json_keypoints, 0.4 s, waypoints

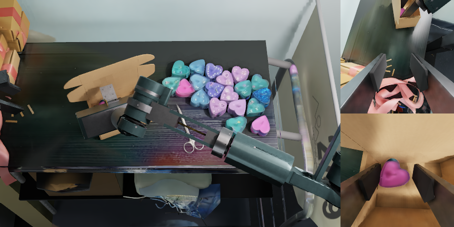R 507 134 31, 53 25 -81, 36 -93 -6, 49. L 482 314 122, 10 -46 -88, -97 -24 1, 38. Camera 62 3 947, 42 0 -91, -1 -100 0
{"right": {"points": [443.9, 103.3, 128.7, 494.4, 165.8, 33.2, 519.4, 101.8, 29.4]}, "left": {"points": [469.2, 369.3, 228.1, 453.6, 307.2, 122.6, 509.7, 320.8, 122.0]}}

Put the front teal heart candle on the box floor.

{"right": {"points": [443.0, 99.5, 171.2, 493.5, 160.6, 75.1, 518.3, 97.9, 71.9]}, "left": {"points": [469.3, 369.3, 228.1, 453.4, 307.0, 122.6, 510.1, 320.8, 122.1]}}
